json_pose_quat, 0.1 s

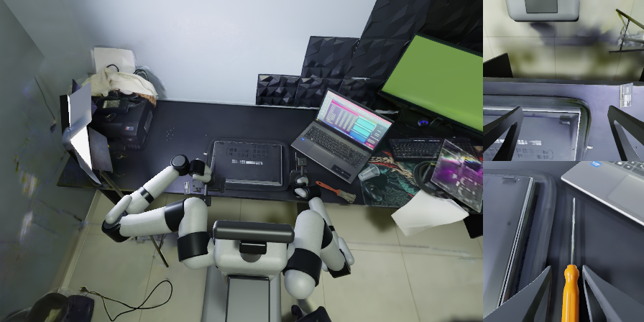R 478 -231 48, 77 5 -63, 7 -100 2, 34. L 305 173 148, -1 -4 -100, -2 100 -4, 89. Camera -170 23 1191, 52 2 -85, 6 -100 1
{"right": {"position": [0.478, -0.231, 0.048], "rotation": [0.008, -0.903, -0.037, -0.428], "gripper": 0.034}, "left": {"position": [0.305, 0.173, 0.148], "rotation": [0.003, 0.008, -1.000, 0.019], "gripper": 0.089}}

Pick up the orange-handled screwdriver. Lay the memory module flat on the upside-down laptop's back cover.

{"right": {"position": [0.484, -0.237, 0.047], "rotation": [0.001, -0.895, -0.001, -0.446]}}
